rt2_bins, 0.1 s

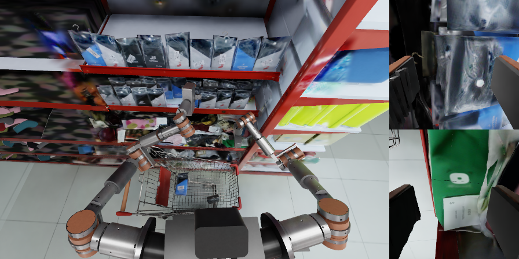R 546 -264 394, 8 -15 -99, 99 -8 9, 50. L 667 38 799, 87 -23 -43, -44 3 -90, 54. Camera 25 55 1538, 48 -2 -88, -4 -100 0

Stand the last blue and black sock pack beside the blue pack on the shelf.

0 128 128 128 128 128 128 78 126 127 128 128 128 128 61
